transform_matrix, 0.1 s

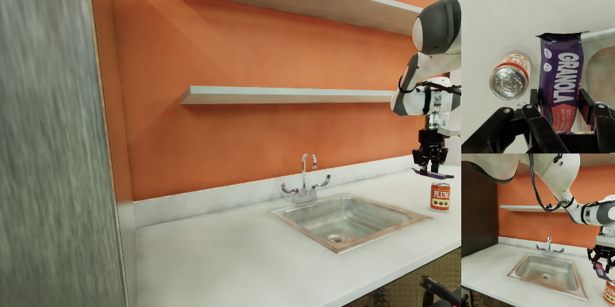R 440 -545 157, 0 1 -100, 17 99 1, 44. Camera -62 465 374, 92 -37 -12, -37 -93 -6
matrix: -0.985 0.171 0.002 0.440 0.171 0.985 0.005 -0.545 -0.001 0.005 -1.000 0.157; gripper: 0.044

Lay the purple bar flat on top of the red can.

matrix: -0.985 0.173 0.003 0.432 0.173 0.985 0.007 -0.597 -0.002 0.007 -1.000 0.141; gripper: 0.004
